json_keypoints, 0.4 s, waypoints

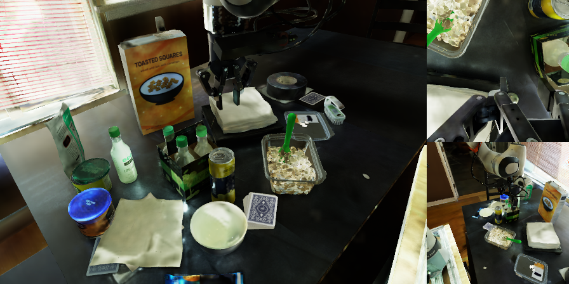R 529 14 209, 0 -1 -100, 51 86 -1, 40. Camera 206 496 533, 49 -63 -60, -81 -58 -5
{"arm": {"points": [528.2, 15.2, 329.0, 513.3, -12.0, 209.3, 543.7, 39.8, 208.8]}}

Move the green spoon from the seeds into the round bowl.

{"arm": {"points": [453.4, -122.4, 278.3, 426.8, -134.3, 158.2, 480.8, -109.0, 158.5]}}
